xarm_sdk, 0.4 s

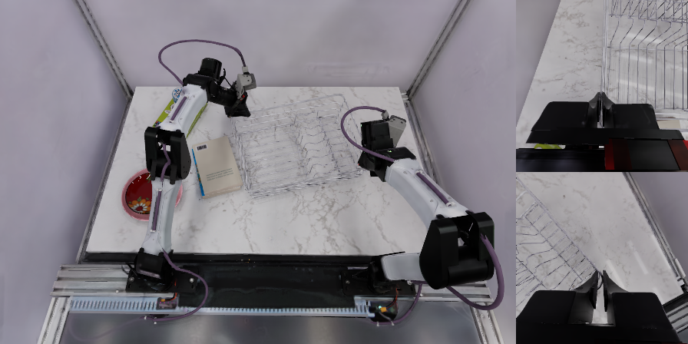R 332 -311 135, 62 -37 -70, -49 -87 2, 7. L 543 75 117, 18 -80 -57, -97 -24 2, 4. Camera -172 16 928, 51 2 -86, 1 -100 -2
right.set_servo_cartesian([331.8, -311.4, 134.9, 178.1, -45.7, -28.1])
right.set_gripper_position(72)
left.set_servo_cartesian([542.7, 75.0, 116.8, 178.0, -55.5, -74.7])
left.set_gripper_position(40)

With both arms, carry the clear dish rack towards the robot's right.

right.set_servo_cartesian([332.8, -310.6, 135.9, 179.3, -47.3, -31.7])
right.set_gripper_position(0)
left.set_servo_cartesian([546.3, 73.6, 134.5, 178.3, -59.3, -75.9])
left.set_gripper_position(0)
